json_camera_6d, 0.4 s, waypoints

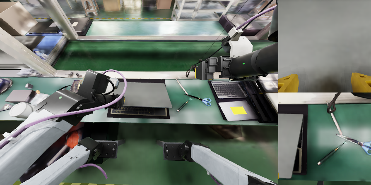R 275 -69 319, 1 0 100, 100 0 -1, 93. L -122 32 449, 20 0 98, 97 14 -20, 54. Camera 561, -2 -46 -89
{"right": {"position": [0.275, -0.069, 0.319], "rotation": [0.004, -1.000, -0.005, 1.000, 0.004, -0.006], "gripper": 0.093}, "left": {"position": [-0.122, 0.032, 0.449], "rotation": [0.139, -0.990, -0.024, 0.970, 0.141, -0.200], "gripper": 0.054}}

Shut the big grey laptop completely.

{"right": {"position": [0.275, -0.069, 0.319], "rotation": [0.004, -1.000, -0.005, 1.000, 0.004, -0.006], "gripper": 0.093}, "left": {"position": [-0.095, 0.054, 0.486], "rotation": [0.136, -0.991, 0.000, 0.970, 0.133, -0.204], "gripper": 0.050}}
